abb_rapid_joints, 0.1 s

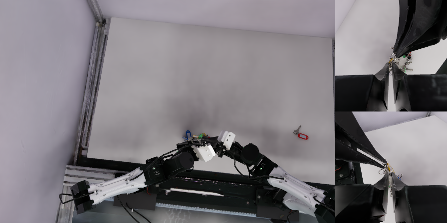R joints 56 73 35 30 -12 -1, 193 49 204, 35 93 -14, 93 -36 -1, 1. L joints -65 48 41 -22 -22 13, 183 86 211, 68 -58 -45, -73 -57 -36, 3. Camera 11 173 1369, 23 3 -97, 11 -99 0
T_ROB_R: MoveAbsJ [56.4,72.7,34.7,29.6,-12.0,-0.7], vmax, fine, tool0;
T_ROB_R: g_MoveTo 1.4;
T_ROB_L: MoveAbsJ [-64.7,48.3,41.1,-22.2,-21.5,13.0], vmax, fine, tool0;
T_ROB_L: g_MoveTo 3.3;

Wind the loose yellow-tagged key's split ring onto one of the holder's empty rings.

T_ROB_R: MoveAbsJ [57.1,72.9,34.7,29.9,-10.6,-0.7], vmax, fine, tool0;
T_ROB_R: g_MoveTo 0.0;
T_ROB_L: MoveAbsJ [-64.7,48.5,41.3,-21.6,-21.5,13.0], vmax, fine, tool0;
T_ROB_L: g_MoveTo 0.0;
